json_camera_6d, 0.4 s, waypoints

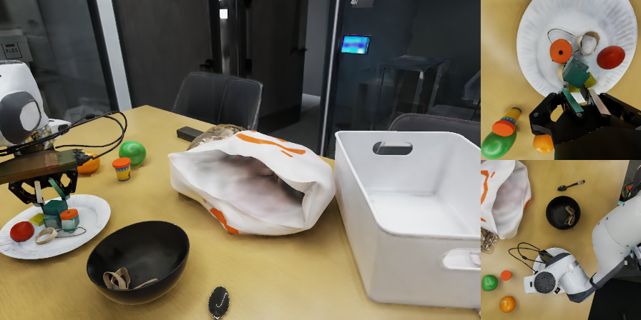R -450 112 745, -3 85 53, -88 23 -42, 36. Camera 447, -3 -89 -45
{"arm": {"position": [-0.450, 0.112, 0.745], "rotation": [0.473, 0.480, -0.738, -0.880, 0.228, -0.416], "gripper": 0.036}}

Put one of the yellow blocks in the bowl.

{"arm": {"position": [-0.450, 0.112, 0.748], "rotation": [0.471, 0.504, -0.724, -0.882, 0.235, -0.409], "gripper": 0.036}}
